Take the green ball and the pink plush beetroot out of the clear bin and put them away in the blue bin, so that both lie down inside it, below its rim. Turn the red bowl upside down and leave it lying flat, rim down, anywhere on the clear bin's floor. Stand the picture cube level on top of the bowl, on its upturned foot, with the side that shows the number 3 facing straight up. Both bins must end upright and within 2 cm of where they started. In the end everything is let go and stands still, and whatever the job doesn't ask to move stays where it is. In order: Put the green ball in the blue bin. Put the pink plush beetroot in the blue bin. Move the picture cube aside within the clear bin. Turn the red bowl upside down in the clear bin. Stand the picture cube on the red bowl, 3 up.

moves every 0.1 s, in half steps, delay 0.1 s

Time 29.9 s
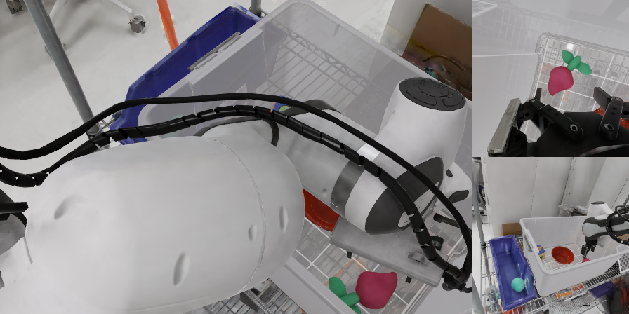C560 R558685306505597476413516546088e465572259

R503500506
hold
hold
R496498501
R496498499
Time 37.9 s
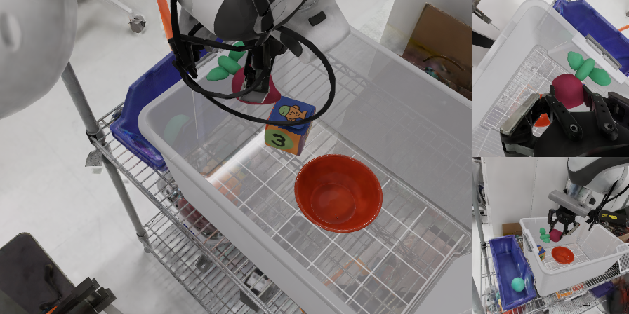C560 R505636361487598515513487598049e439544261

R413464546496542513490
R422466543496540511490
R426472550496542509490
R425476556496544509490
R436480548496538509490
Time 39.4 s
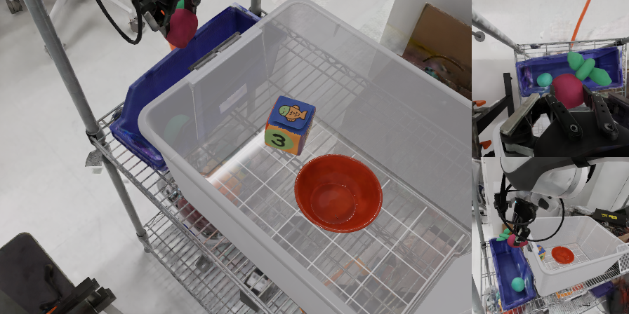C560 R477639393489597520575495566049e430553275

R503552536485538484490
R507546527487534484490
R516556521486532480490
R525564514484530479490
R534568510484530477490
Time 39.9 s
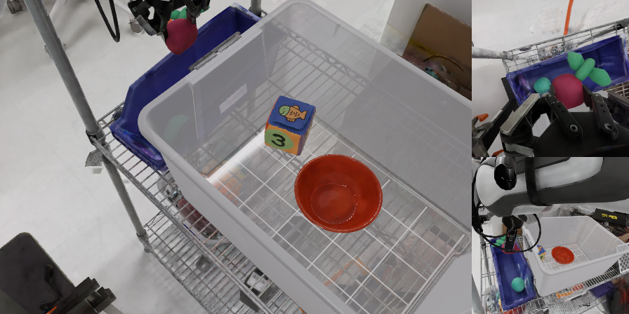C560 R477651398499599515586493551049e427562282

R539572503483526473490
R544572496482522471490
R545572492484518468490
R535548494487514476490
R522550496490510481490
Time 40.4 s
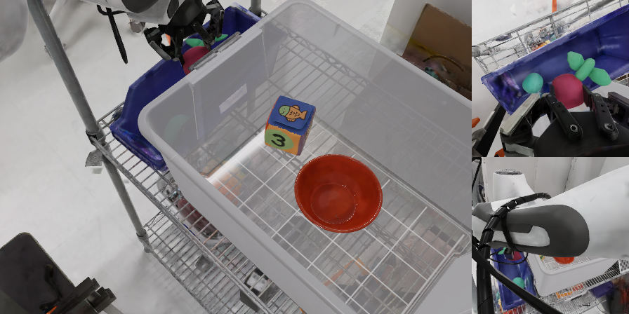C560 R484667398515599505590485541049e426575289

R512554498494508487490
R508566499496508491490
R506550499496508491490
R506556499497506492490
R504556499497506492490
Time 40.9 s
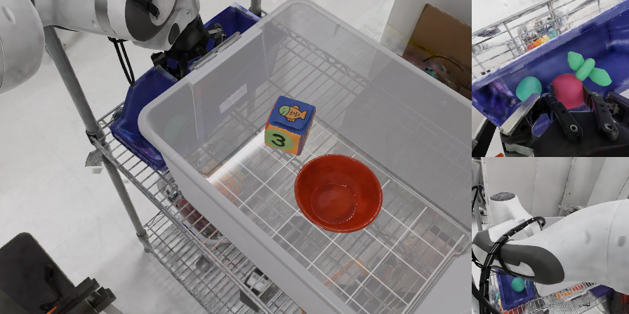C560 R485681398519598502590482540049e425584291

R502556500499506494490
R504544499499506494490
R504536499499506494490
R502526502499506496490
R502520502499506496490
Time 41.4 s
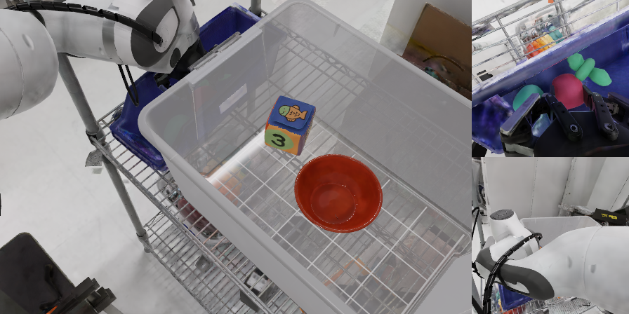C560 R485694397520598502590481540049e426591293

R504516501497506496490
R504510501497506496490
R506506501499506496490
R506502499500506498490
R506502499500506498490
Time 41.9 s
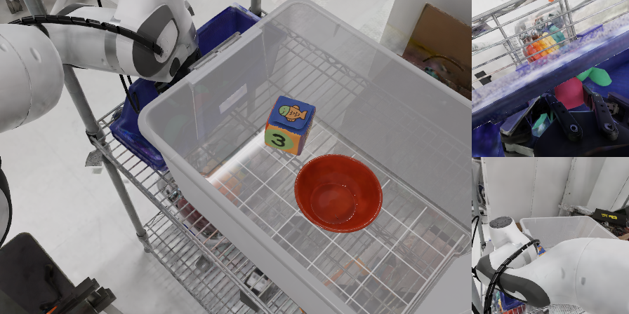C560 R485699398521598502589480540049e426596293

R506502499500506498490
R506502499500506498490
R504498499500508498490
R504492499500508498490
R504488501500506498490
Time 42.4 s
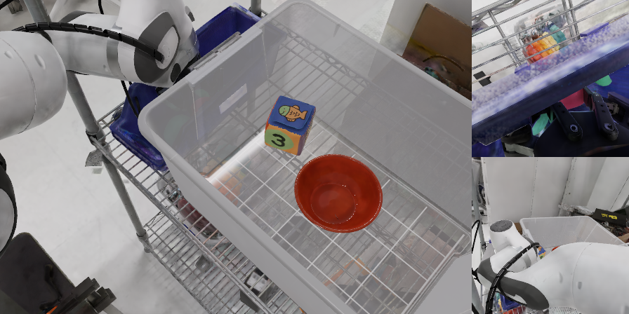C560 R485702398521598501589480540049e426598293

R506486501498506498490
R506486499498506498490
R506486497498506498490
R505488493498506498490
R502490491
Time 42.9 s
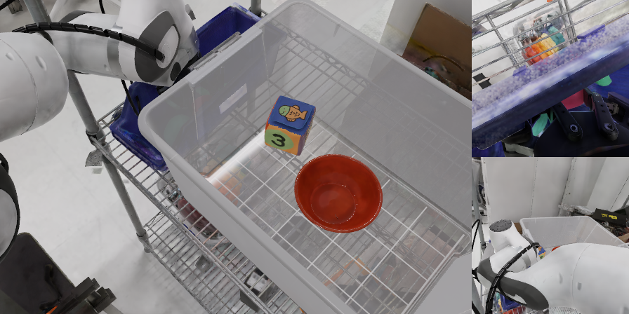C560 R485702399522598502590479539049e426599293

R501492492
R499492494
R497494496
R497494496
R497496496
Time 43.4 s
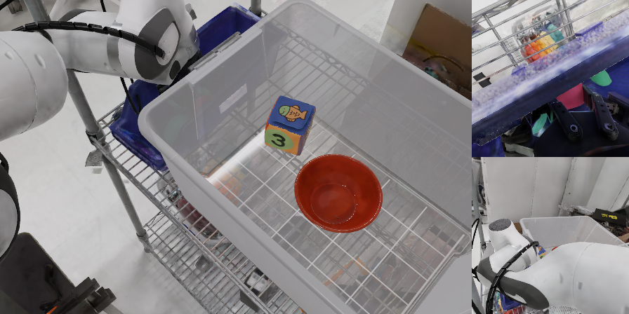C560 R486701398523597501590479538049e426599293

R497496496
R497496496
R497498496
R497500496
R497502494
R497502496
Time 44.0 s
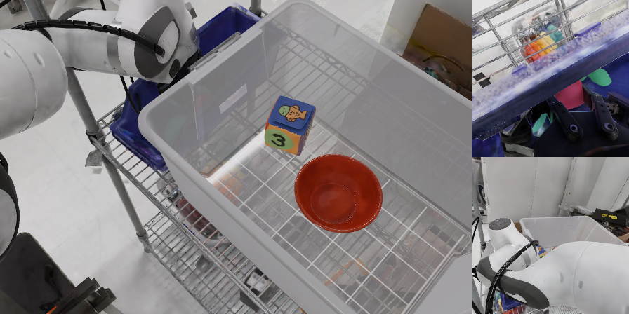C560 R486701398523597501590479538049e426599293

R497500496
hold
hold
hold
hold
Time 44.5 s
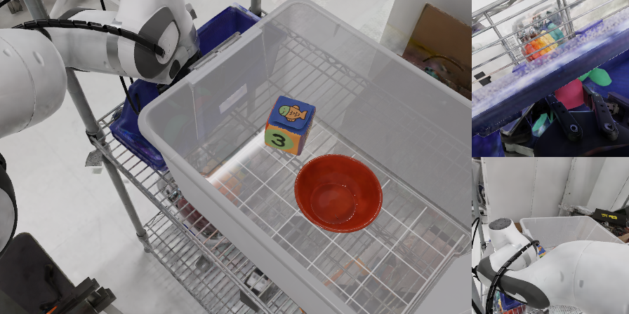C560 R485700397522597500590479538049e426598293

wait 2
R503502504
R503502504
R503502504500500500520
R503502504500500500520
R503502504500500500520
